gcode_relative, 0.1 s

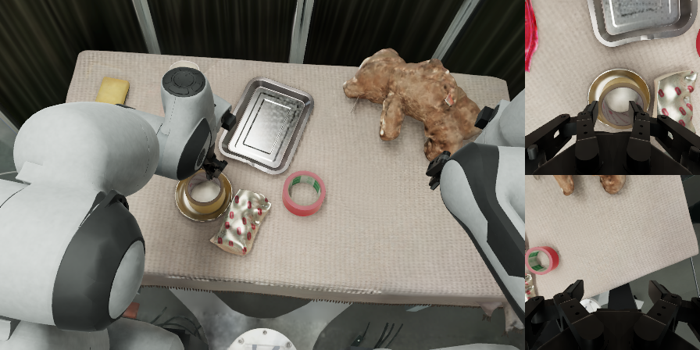R 324 -313 291, 0 0 -100, -35 -94 1, 85. L 406 183 111, -2 2 -100, -45 -89 0, 42. Camera -5 25 1069, 39 2 -92, 9 -100 2

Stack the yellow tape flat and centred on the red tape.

T1 G91 G1 X0.0 Y0.0 Z0.0 A-0.1 B0.0 C-0.1 S84.9
T2 G91 G1 X0.4 Y2.4 Z0.0 A0.0 B0.2 C-0.1 S42.2
